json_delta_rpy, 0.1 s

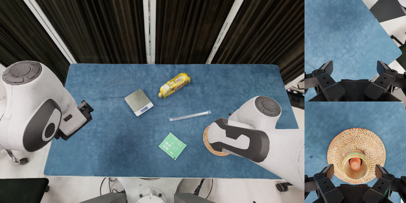R 353 -343 66, -1 0 -100, -71 70 1, 80. L 347 241 230, -5 5 -100, -72 69 7, 85. Camera 174 -29 843, 40 1 -92, 0 -100 -1

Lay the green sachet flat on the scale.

{"right": {"position": {"x": 0.5, "y": -0.1, "z": 0.7}, "rotation": {"roll": 0.0, "pitch": -0.2, "yaw": 0.0}}}
